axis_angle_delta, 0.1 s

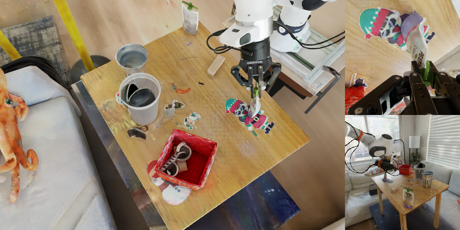R 537 189 112, 17 48 -86, -63 73 28, 17. Camera 985 340 775, -30 -35 -89, -75 66 -1

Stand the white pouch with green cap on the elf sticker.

position: 0.5 0.3 0.2; rotation: 0.66 -0.05 0.75 0.6; gripper: 0.0
